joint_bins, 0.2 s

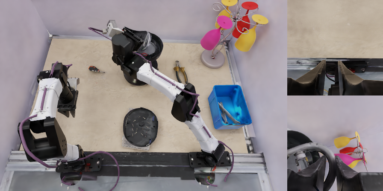R joints 49 140 136 2 72 -64, 504 7 311, 92 -39 -2, -15 -40 91, 17. L joints 9 83 65 -73 1 8, 202 338 118, -1 0 -100, -2 -100 0, 19. Camera -146 61 956, 46 -6 -88, -4 -100 5

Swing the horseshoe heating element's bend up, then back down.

126 121 122 111 124 160 0 128 128 128 128 128 128 57
